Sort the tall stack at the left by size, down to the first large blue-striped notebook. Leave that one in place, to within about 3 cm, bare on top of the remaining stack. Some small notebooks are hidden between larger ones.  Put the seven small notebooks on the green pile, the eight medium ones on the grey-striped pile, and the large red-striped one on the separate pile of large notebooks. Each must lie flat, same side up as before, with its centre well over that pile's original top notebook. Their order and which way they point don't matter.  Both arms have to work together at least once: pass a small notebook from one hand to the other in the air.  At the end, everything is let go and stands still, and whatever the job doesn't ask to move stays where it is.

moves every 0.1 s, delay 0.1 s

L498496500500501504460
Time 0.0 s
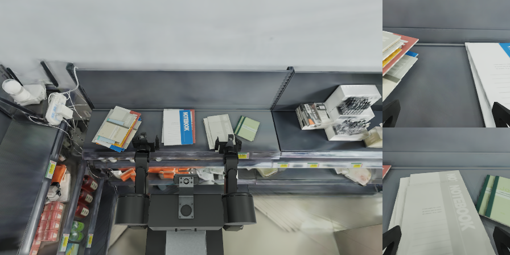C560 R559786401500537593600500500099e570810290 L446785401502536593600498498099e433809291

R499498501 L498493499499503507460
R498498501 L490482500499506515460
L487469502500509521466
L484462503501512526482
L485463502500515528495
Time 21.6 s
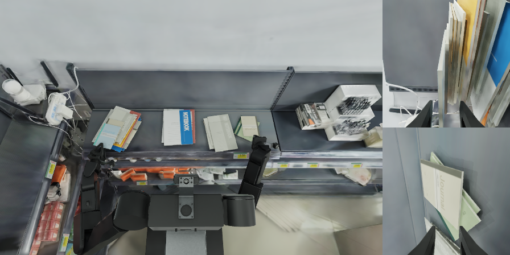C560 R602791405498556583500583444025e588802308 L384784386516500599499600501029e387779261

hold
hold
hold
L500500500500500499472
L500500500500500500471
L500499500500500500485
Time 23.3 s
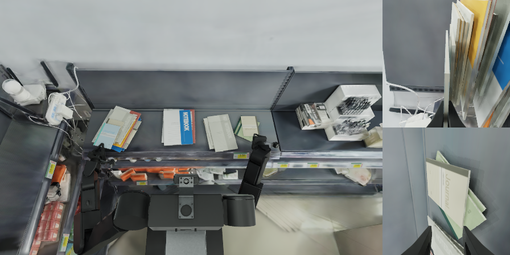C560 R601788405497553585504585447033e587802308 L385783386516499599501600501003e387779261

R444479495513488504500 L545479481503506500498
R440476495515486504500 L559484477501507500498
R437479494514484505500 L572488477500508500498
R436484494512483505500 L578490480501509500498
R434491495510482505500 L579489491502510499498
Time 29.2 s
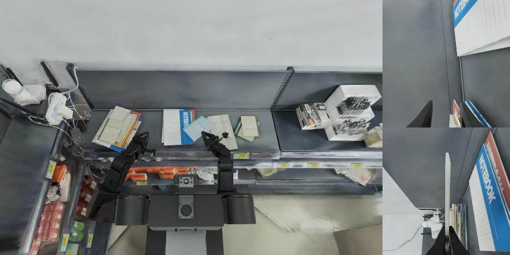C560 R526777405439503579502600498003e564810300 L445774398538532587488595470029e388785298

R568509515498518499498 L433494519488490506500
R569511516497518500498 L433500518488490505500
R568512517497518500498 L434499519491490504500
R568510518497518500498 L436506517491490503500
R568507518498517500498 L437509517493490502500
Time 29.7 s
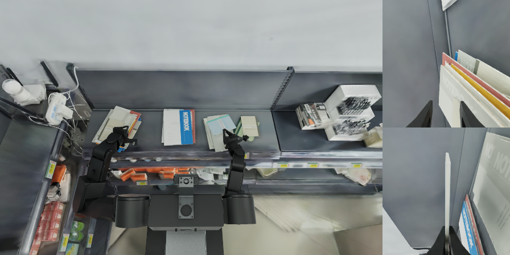C560 R558782412466507594503600493003e569809298 L416772405522551583487586451029e378771302

R567508517496516500498 L444512515495492501500
R566512515494515500498e508495517 L450516512495493502500
R563512513493513500498e511494518 L467518507495495502500
R560512512492512501498 L481517504497497501500
R551516509492509499498 L492511502
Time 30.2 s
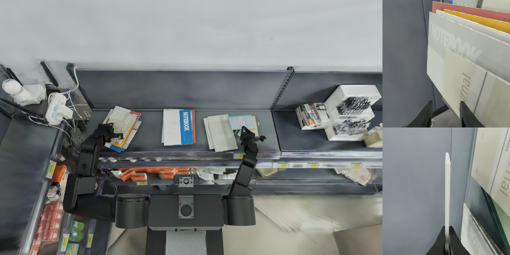C560 R588786420489516598501599484003e574807305 L395777411514556582491583445029e372763301

R543519507492508499498 L494509499
R524523504493505501498 L496507498
R511520502496502501498 L496506498
R505511501 L496506498
R504506499 L496506498
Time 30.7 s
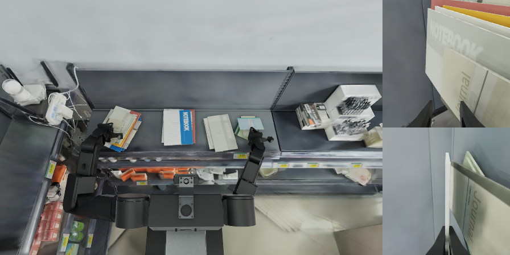C560 R600794422497525597501597475003e580805307 L394778412514556582491583445029e372763301

R504503499 L496504498
R504502499 L497502498
R504502499 L498502499
R504503499 L499503499
R503502499 L500503499
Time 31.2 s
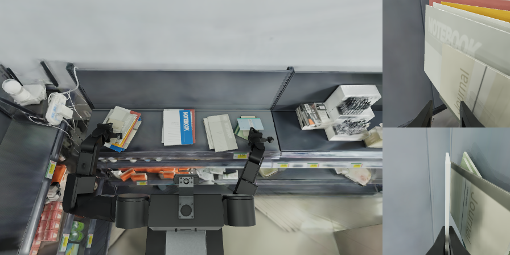C560 R601795423497526597501597474003e580805307 L393778412513557581491582444029e372763301

R502501499 L500502499
hold
hold
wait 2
R500500500500500501524 L500507500
R500500500500500500524 L501515500
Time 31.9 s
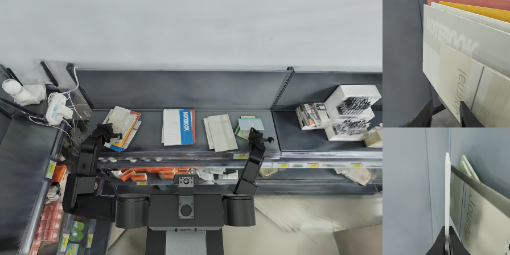C560 R601795422497526597500597474006e580805307 L393779412513556582491583444029e372763301

R499500500500500500517 L501514499
L502507499
L500505494
L499505489
L495505480
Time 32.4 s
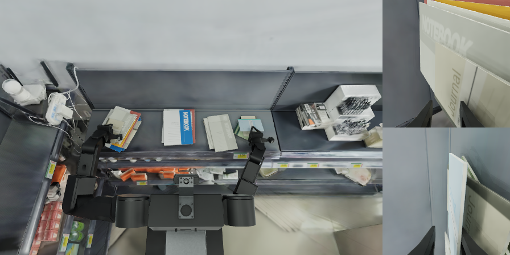C560 R602795422498526597500597474025e580805307 L393781411512555582491583445029e372763299

L494504474
L496505477
L499505483
L503504491
L504505494
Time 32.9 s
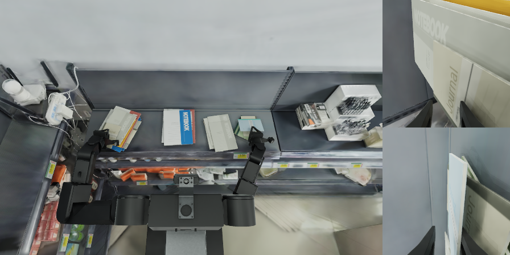C560 R602795422498526597500597474025e580805307 L389781403512555582490583445029e370761291

L504499497
L504494497
R500499501496500500500 L502487494501501499500
R500497501492500500500 L501480493504501499500
R499485503488499499500 L495483480512501498500
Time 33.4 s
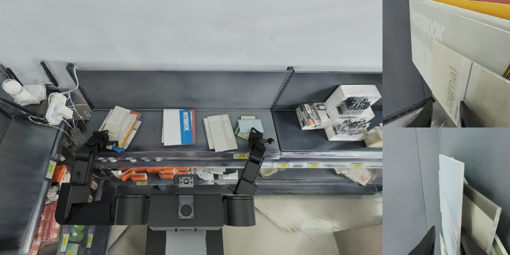C560 R602798421498532595498595468025e581804308 L389780401512557581491582443029e370760287

R501478504484499498500 L491487469518501497500
R501478497488498497500 L488503458518500497500
R501482489492498497500 L492501461523500494500
R500489477494499498500 L493504463523499493500
R500490472497499498500 L492504466521498494500
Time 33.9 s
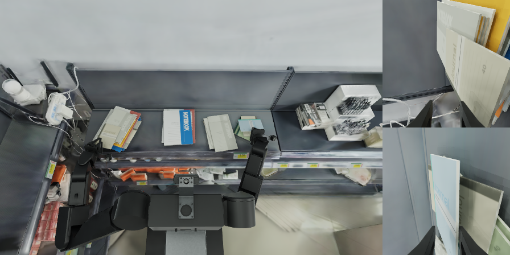C560 R602794418498555584498584445025e590799315 L384776386517525595493597476029e376766265

R500490476 L491514478516498494500
R502490483 L489528487511497496500
R501490492 L492533497506496496500
R503494495 L499529505503497495500
R503497497 L505510516503499497500
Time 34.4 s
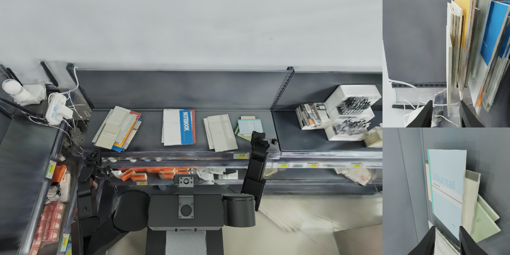C560 R601791411498556582500583443025e593798311 L382785377517503599498600498029e389778254

R503499497 L506497523503499498500
R503498498 L507491523
R503498498 L507493520
R503498498 L504494512
R501499499 L501494507
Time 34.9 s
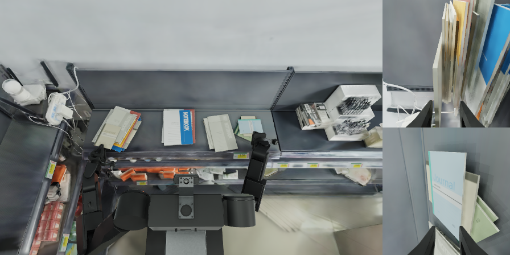C560 R602790410498556583500583444025e593798311 L385786385516501599500600499029e390782261

Re496502501 L500495504
L500495504
L500494504
R496500502 L500495504
R496500501 L500495504
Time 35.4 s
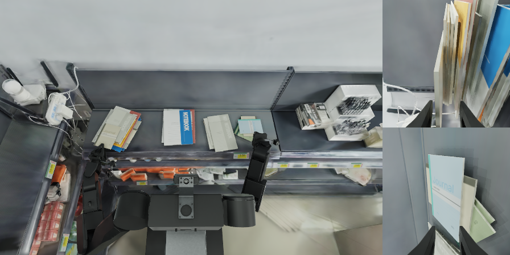C560 R603790409499557582501582443025e593798310 L385786385516500599500600500029e390782261

R496501501 L500498502
R497501501
hold
hold
hold
